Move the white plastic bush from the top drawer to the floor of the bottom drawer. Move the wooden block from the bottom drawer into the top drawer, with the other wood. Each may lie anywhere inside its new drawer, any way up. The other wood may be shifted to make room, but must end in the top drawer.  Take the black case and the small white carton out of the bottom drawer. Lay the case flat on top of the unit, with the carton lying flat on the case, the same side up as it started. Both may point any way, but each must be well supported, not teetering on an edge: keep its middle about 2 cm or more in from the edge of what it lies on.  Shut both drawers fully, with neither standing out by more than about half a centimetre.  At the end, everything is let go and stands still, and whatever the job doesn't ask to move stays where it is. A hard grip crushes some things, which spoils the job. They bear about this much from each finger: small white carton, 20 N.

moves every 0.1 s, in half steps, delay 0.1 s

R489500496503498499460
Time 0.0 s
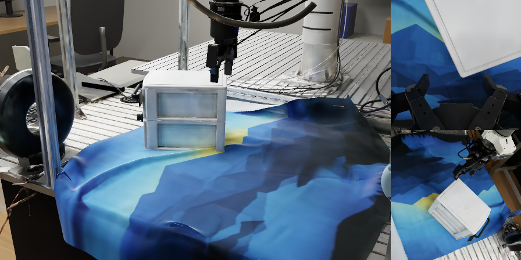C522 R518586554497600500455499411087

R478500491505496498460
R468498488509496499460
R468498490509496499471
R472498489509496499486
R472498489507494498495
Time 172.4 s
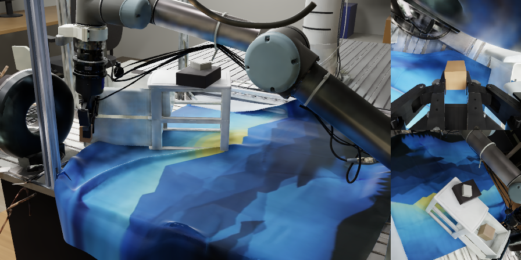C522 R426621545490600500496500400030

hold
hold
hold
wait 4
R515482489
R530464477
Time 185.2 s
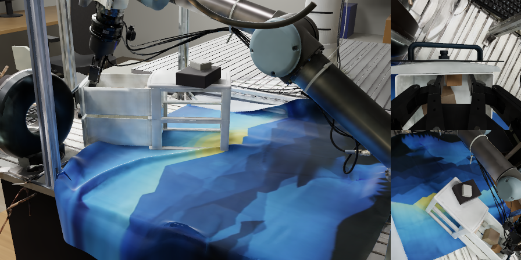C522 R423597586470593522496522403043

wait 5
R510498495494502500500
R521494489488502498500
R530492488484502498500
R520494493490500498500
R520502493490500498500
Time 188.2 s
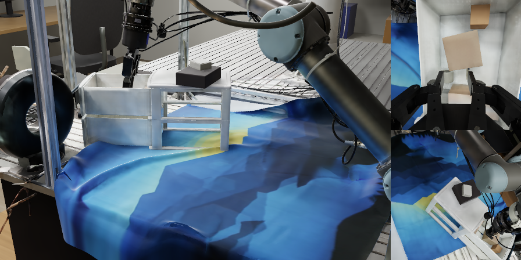C522 R450598576482597481496480402043

R500528489485500499500
R501526492487500499500
R501524492489500500500
R500520496491500501500
R500516496491500501500
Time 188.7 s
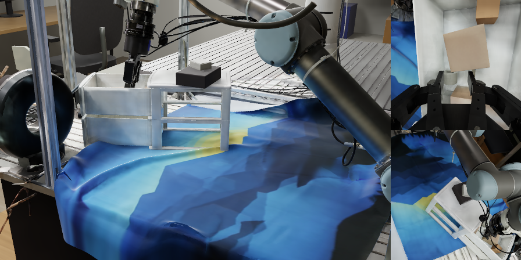C522 R450602574482594472496471404042

R502518494489500500500
R503518493489500500500
R500516494489500500500
R500516494492500499500
R501516496492500499500
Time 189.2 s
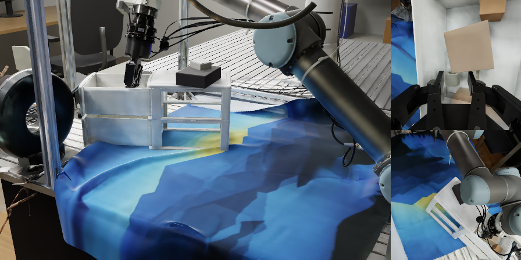C522 R451605572481592465496464407042

R501514496494500500500
R501514498494500500500
R501512496
R503512497496500500500
R503508497496500500500
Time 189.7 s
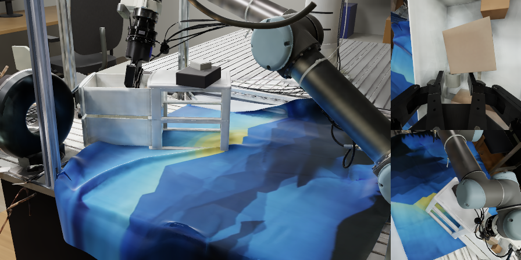C522 R451607572482591462496461408042

R503504499496500500500
R503504497496500500500
R503510497494500500500
R503508497
R503506497496500499500
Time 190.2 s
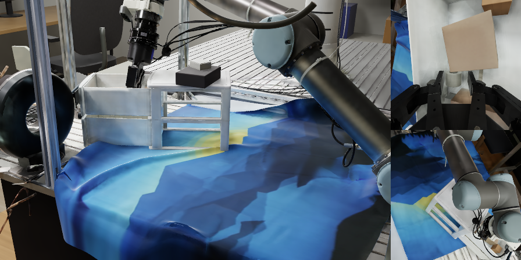C522 R452607571481589459497457410043

R503510497
R503506497496500500500
R503508497
R503506497496500500500
R501504496
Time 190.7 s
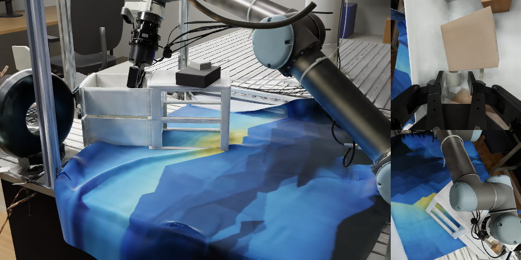C522 R453608571481588457497455411042

R501504498
R501506498
R500504500
R500504500
hold
R498504499
R498504499
hold
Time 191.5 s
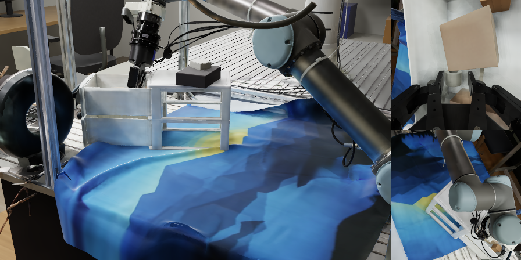C522 R453608571481588456497455411042

hold
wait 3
R502502501503500499500
R501502503
R502500505507500498500
R500498504
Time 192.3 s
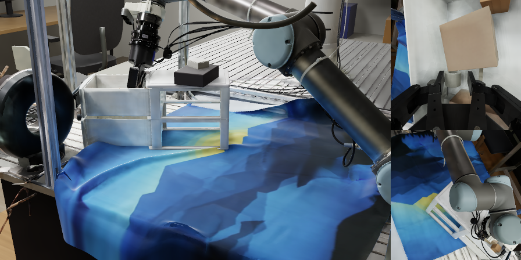C522 R453608571481588457496456410042

R500498504
R500496500
R500498500
hold
hold
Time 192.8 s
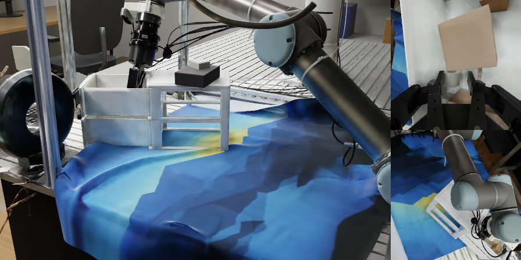C522 R453609571481589459496458410042

hold
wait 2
R500500500
hold
R500498500
R500496500
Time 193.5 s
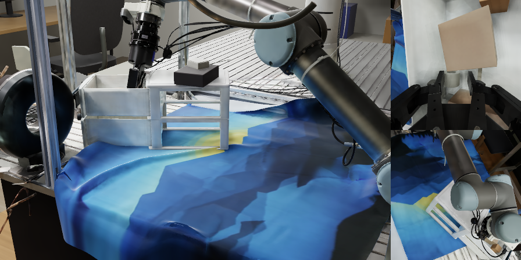C522 R453609571481589459496458409042

R500494500
R500494500
R500494500
hold
hold
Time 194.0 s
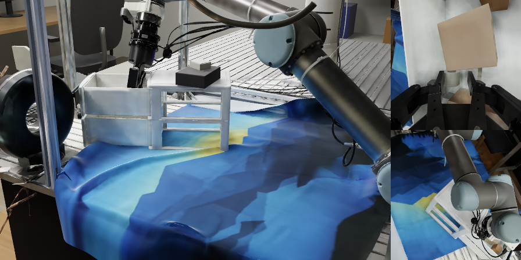C522 R453608571481589459496458410042

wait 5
R498498499500500500494
R498498499500500500494
R500500500500500500495
R501508498
R500506500
